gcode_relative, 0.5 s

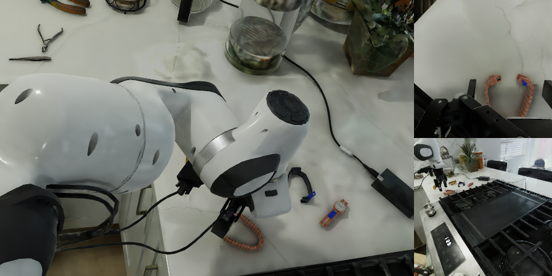R 562 -78 39, 0 2 -100, 98 18 0, 80. Camera 75 -217 869, 56 28 -78, 64 -74 20

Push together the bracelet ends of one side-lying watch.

G91 G1 X0.4 Y0.2 Z-9.9 A-0.3 B-0.1 C-0.1 S79.8
